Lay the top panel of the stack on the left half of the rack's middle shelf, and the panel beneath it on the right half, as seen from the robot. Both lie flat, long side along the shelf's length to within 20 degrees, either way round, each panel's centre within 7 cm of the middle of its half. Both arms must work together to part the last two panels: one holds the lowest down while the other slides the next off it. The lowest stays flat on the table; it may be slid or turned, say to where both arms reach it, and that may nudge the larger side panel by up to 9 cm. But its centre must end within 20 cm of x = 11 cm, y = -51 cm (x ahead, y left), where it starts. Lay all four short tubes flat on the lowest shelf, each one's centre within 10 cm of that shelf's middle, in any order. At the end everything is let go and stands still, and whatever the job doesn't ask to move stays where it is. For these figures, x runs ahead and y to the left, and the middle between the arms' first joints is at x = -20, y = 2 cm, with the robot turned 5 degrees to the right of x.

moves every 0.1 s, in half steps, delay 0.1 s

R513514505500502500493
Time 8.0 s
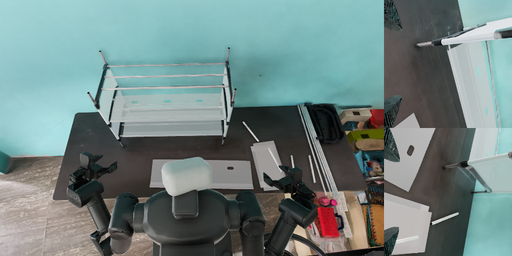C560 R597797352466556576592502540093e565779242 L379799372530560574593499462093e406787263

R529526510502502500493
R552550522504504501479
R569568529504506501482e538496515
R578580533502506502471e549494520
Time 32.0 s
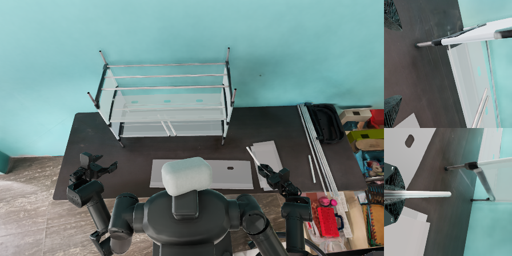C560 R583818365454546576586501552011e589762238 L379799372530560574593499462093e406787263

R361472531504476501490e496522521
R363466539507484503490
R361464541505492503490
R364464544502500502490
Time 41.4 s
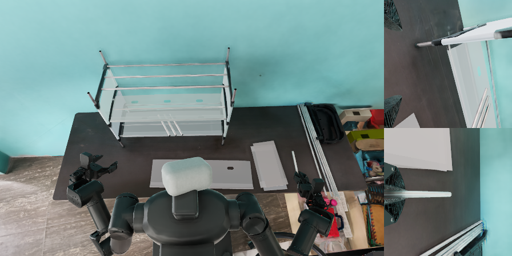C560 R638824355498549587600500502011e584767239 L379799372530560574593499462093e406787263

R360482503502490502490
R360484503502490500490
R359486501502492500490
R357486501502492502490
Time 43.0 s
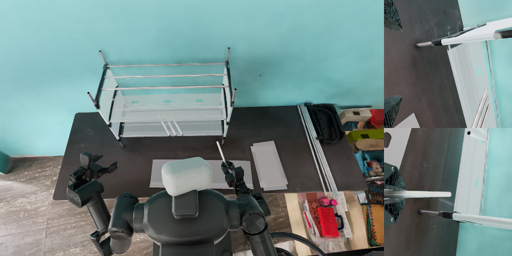C560 R533810371471545584595500533011e573770236 L379799372530560574593499462093e406787263

R396446597507480503490
R396446597505482503490
R400460598502486500490
R400464598502488500490
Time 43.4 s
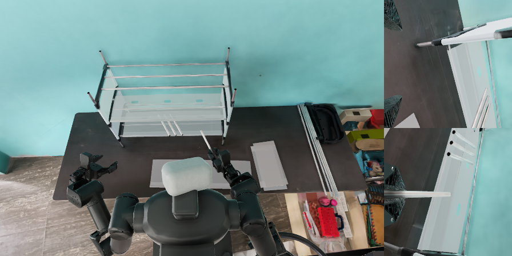C560 R514803389461544581590500544011e571784262 L379799372530560574593499462093e406787263

R399478596500492498490
R403488594498494498490
R405496591495496497490
R408502590493500497490
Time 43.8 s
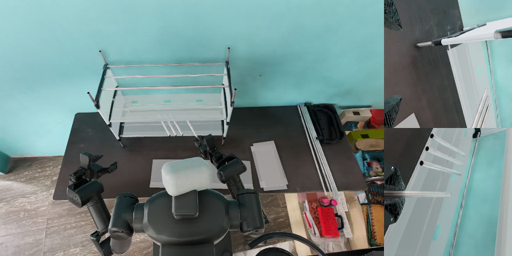C560 R495802407458548577588500547011e560790288 L379799372530560574593499462093e406787263

R418504578495500497490
R432506565495498497490e467478588
R463518538e501484553
R486524519
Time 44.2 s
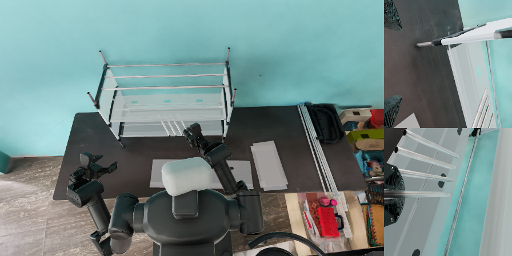C560 R482803420458550576588501548011e551788304 L379799372530560574593499462093e406787263

R500524502500502498514
R500510498500500500509
R500500500500500500507e520494510
Re519494512
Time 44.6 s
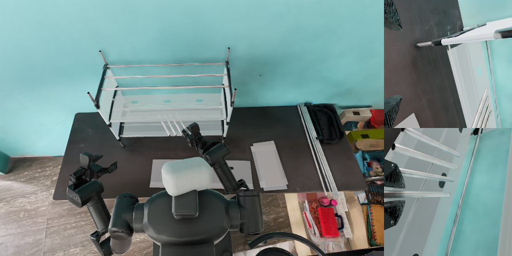C560 R481806420459551575588501548019e552788306 L379799372530560574593499462093e406787263

R503498504
hold
hold
hold
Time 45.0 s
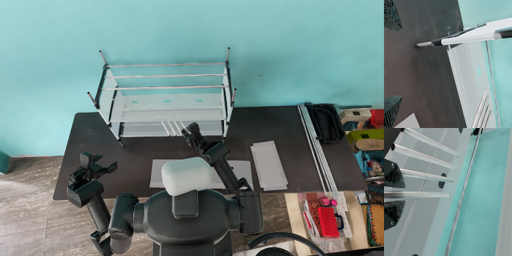C560 R481806420459551576588500548019e554787307 L379799372530560574593499462093e406787263

hold
hold
hold
hold
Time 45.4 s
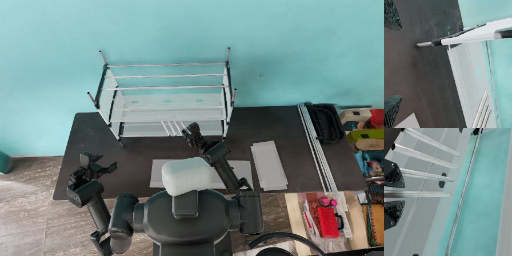C560 R482806420459551576588500547019e555787306 L379799372530560574593499462093e406787263

hold
R510492480
R520482459
R550474437498502500500
R572472426
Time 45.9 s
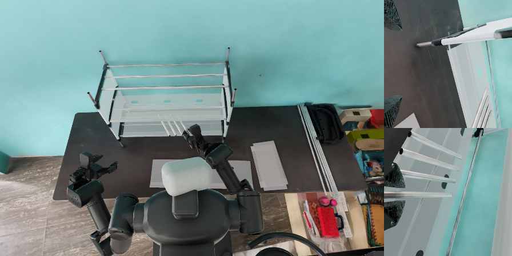C560 R486803413459552575588501548019e559788301 L379799372530560574593499462093e405786262

R603486436498508498510e568502433 Le490494490
R619504445494512499510e572494432 Le487492488
R631512450493512497516
R631512450493512497511
